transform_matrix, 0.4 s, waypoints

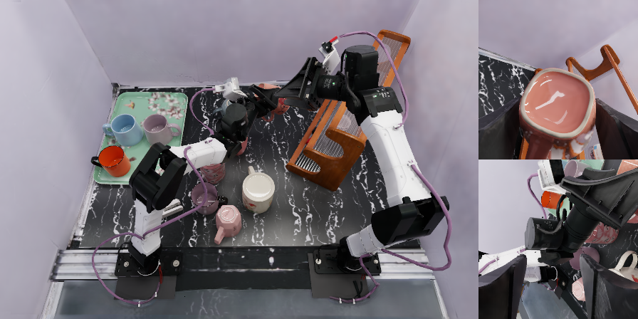R 349 -99 379, 49 80 -34, 29 -52 -80, 58. L 475 -68 251, 92 -39 11, -32 -54 78, 73. Camera -179 20 953, 50 1 -86, 0 -100 -1
right matrix: 0.822 0.287 0.492 0.349 -0.298 -0.520 0.801 -0.099 0.486 -0.804 -0.342 0.379; gripper: 0.058
left matrix: 0.239 -0.323 0.916 0.475 0.750 -0.538 -0.385 -0.068 0.617 0.779 0.113 0.251; gripper: 0.073

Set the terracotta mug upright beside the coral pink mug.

right matrix: 0.894 0.170 0.414 0.374 -0.335 -0.359 0.871 -0.094 0.297 -0.918 -0.264 0.388
left matrix: 0.146 -0.345 0.927 0.450 0.929 -0.276 -0.249 -0.014 0.341 0.897 0.280 0.326; gripper: 0.031
